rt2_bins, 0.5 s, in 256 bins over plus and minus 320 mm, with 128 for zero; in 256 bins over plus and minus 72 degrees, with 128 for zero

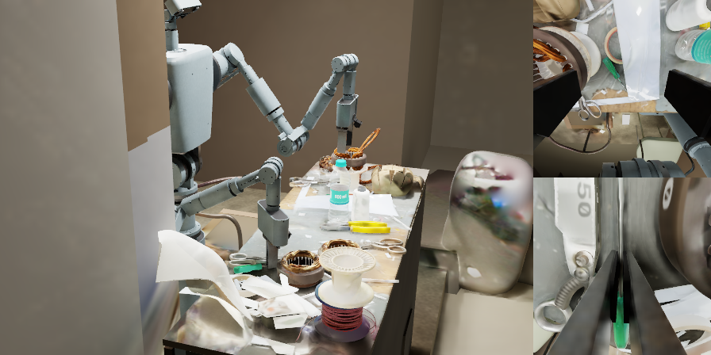R 383 -152 16, -2 0 -100, 66 -75 -1, 4. L 459 416 225, -3 1 -100, 1 -100 -1, 88. Camera 948 -1737 902, -32 88 -34, 94 34 0

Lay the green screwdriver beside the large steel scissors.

0 129 134 142 128 128 121 255 128 128 128 128 128 128 1
